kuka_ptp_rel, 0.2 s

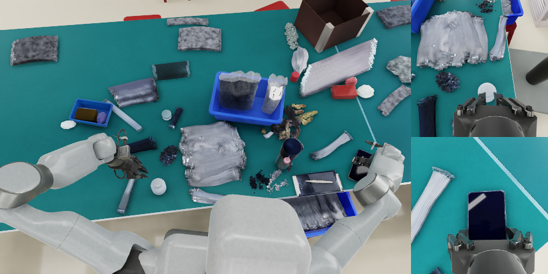R joints 22 44 -134 29 149 -36 -15, 574 -678 17, 29 -12 -95, -38 -92 1, 81. L joints 90 37 -25 -110 -59 1 38, 363 301 200, 7 -42 -91, -99 -17 0, 20. Camera -41 44 1384, 45 3 -89, 10 -100 2

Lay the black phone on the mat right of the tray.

R: PTP_REL {A1 -0.75, A2 0.23, A3 0.11, A4 -1.46, A5 0.00, A6 -1.10, A7 -0.95}
R: GRIP(89.4)
L: GRIP(19.8)
